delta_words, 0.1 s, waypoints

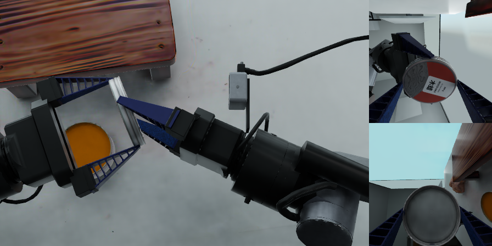R -72 640 172, -88 0 47, 0 100 0, 97. L -85 641 166, 93 1 38, -38 0 93, 97. Camera 857, 0 97 24, 100 0 0

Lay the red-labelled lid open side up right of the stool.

R right 0 tipaway 0 close 40 L tipaway 0 open 6
